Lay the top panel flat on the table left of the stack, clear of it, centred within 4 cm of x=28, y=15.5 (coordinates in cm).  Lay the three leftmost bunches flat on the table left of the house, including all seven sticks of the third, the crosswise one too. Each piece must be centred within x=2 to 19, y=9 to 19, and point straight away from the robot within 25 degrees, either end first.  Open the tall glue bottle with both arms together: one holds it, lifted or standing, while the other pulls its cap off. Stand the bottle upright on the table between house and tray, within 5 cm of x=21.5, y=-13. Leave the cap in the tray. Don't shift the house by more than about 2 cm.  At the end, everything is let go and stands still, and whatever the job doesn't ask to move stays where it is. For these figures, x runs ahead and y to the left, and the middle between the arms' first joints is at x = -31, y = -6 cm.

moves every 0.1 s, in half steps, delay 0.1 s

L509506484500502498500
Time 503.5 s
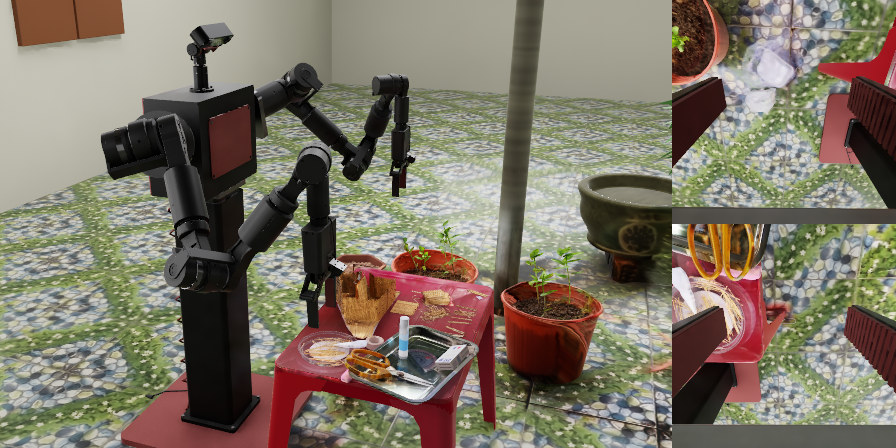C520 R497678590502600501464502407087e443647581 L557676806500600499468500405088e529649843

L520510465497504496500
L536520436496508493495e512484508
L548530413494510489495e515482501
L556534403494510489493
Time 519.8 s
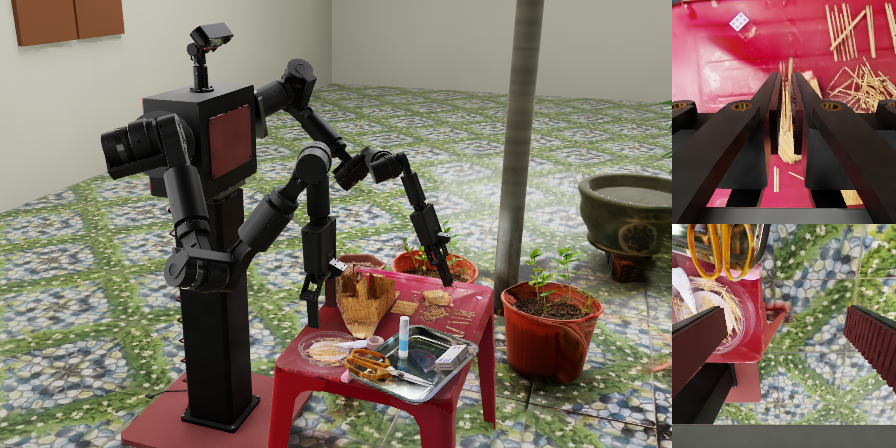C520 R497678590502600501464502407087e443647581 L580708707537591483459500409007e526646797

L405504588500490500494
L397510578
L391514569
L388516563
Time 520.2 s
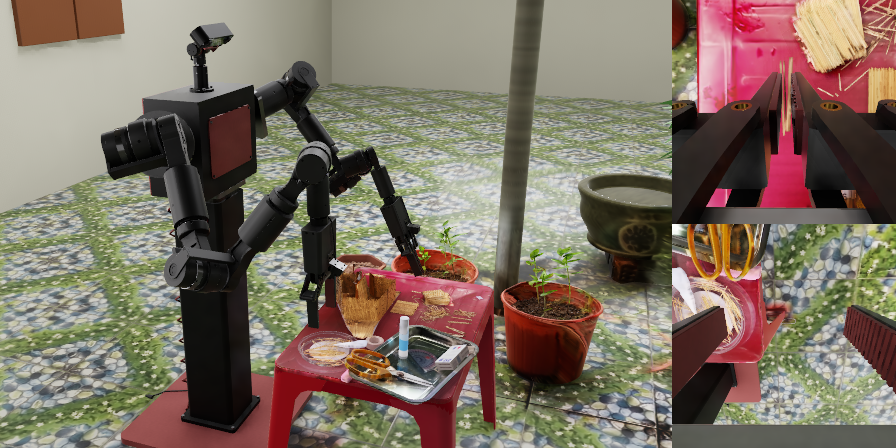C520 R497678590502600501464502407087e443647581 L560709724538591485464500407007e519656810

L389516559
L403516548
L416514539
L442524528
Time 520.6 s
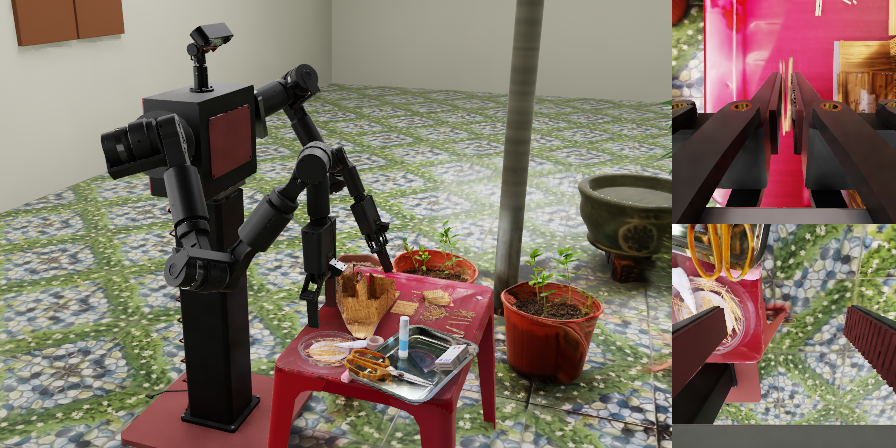C520 R497678590502600501464502407087e443647581 L540712734538591485464500407007e510663819

L463534518
L480534510
L489530504
L496518503
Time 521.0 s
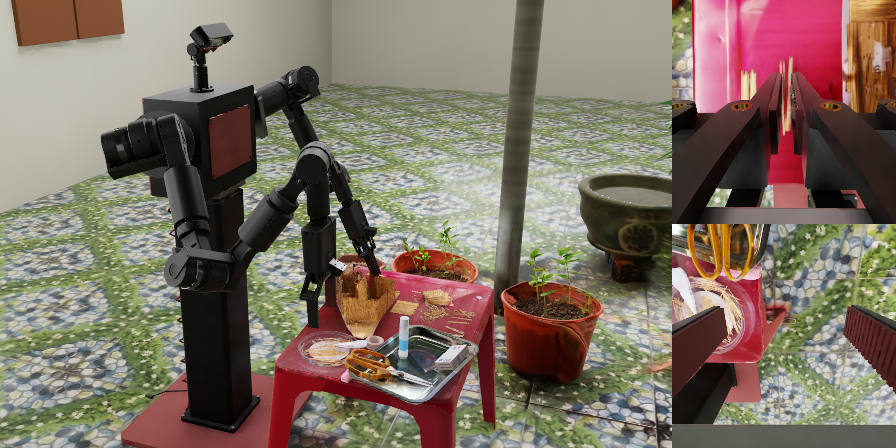C520 R497678590502600501464502407087e443647581 L535718736538591485463500407007e506665823

L498506502
hold
hold
L500500500500500500516
L500498500500500500516
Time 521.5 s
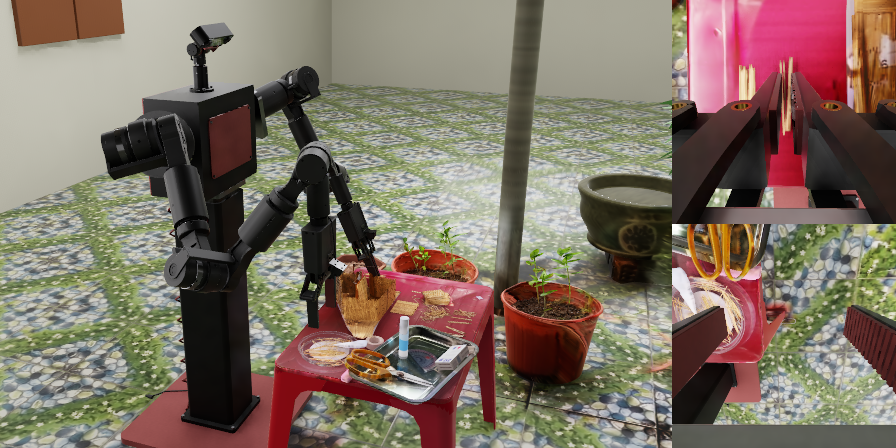C520 R497678590502600501464502407087e443647581 L535718736538591485463500407007e506665824

L500498500500500500514
hold
L500480500
L500462500
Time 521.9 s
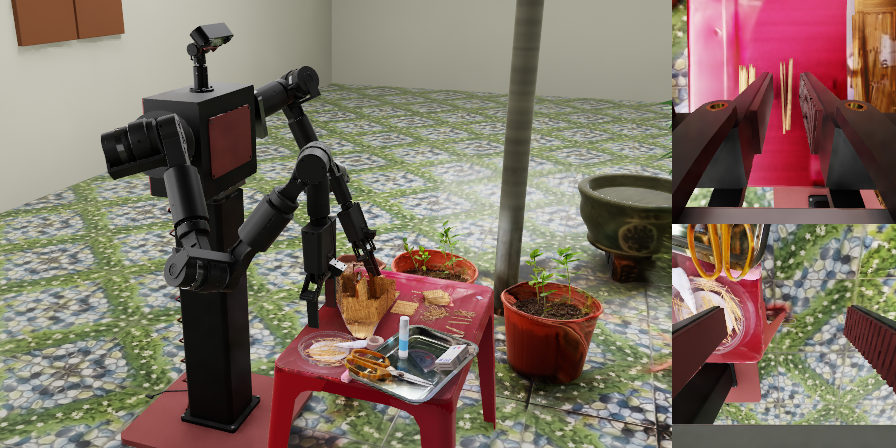C520 R497678590502600501464502407087e443647581 L535717737538591486464500407021e507665823

L526446487500508498500
L550436474500518498500
L586454460498528498500
L609478452496536499500e561466518
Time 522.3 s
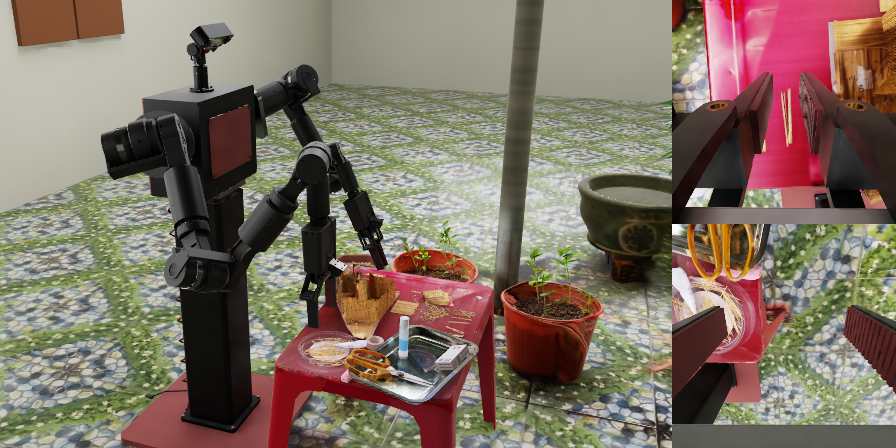C520 R497678590502600501464502407087e443647581 L542708733537591482454501411021e512662820

L616490448495536497500e558464517
L613492443495536497500
L604494430497534496500
L596496420498528498500
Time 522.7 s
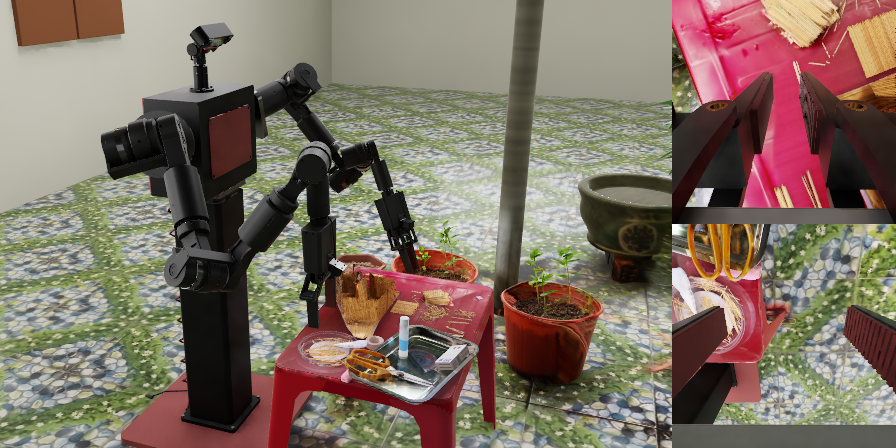C520 R497678590502600501464502407087e443647581 L566706719531590469428500431021e525653820

L579500405498526498500
L571500396498524498500
L564502393498524498500
L562502394496526499500
